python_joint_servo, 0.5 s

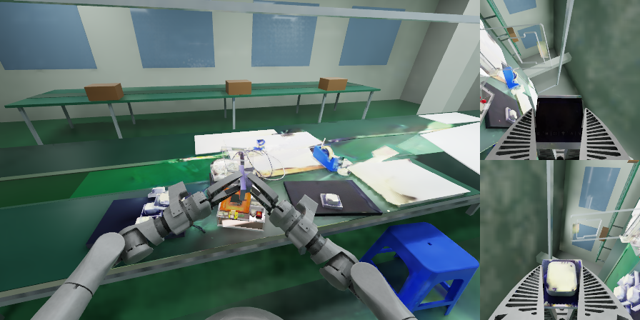R joints -79 -20 -10 -95 86 -26 39, 396 -8 305, 63 69 35, 45 4 -89, 66. L joints 73 26 2 -94 -82 43 -39, 397 35 305, 52 -83 23, -46 -4 89, 87. Base. Camera -117 26 685, 87 0 -50, 0 -100 1
right.servo_j([-1.375, -0.358, -0.178, -1.665, 1.495, -0.451, 0.674])
right.gripper.move(0.066)
left.servo_j([1.271, 0.460, 0.042, -1.634, -1.437, 0.747, -0.689])
left.gripper.move(0.087)
base.move(0.000, 0.000, 0.000)

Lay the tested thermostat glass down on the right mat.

right.servo_j([-1.375, -0.358, -0.178, -1.665, 1.494, -0.451, 0.671])
right.gripper.move(0.043)
left.gripper.move(0.080)
